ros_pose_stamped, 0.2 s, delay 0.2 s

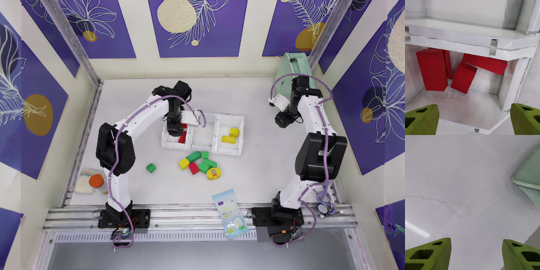R 381 -372 135, 29 -5 -96, 63 -75 23, 40. L 361 95 126, 17 -4 -99, -99 0 -17, 58. Camera -164 -11 946, 50 0 -86, -1 -100 -1
right_pose: {position: {x: 0.3815, y: -0.3716, z: 0.1351}, orientation: {x: 0.926, y: 0.348, z: 0.127, w: 0.074}}
right_gripper: {position: 0.0405}
left_pose: {position: {x: 0.3613, y: 0.0949, z: 0.1259}, orientation: {x: -0.702, y: 0.707, z: -0.073, w: 0.045}}
left_gripper: {position: 0.0575}

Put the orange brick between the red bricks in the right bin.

right_pose: {position: {x: 0.3816, y: -0.3715, z: 0.1352}, orientation: {x: 0.926, y: 0.348, z: 0.128, w: 0.074}}
left_pose: {position: {x: 0.2331, y: 0.0952, z: 0.1371}, orientation: {x: -0.864, y: 0.494, z: -0.094, w: -0.039}}
left_gripper: {position: 0.0570}
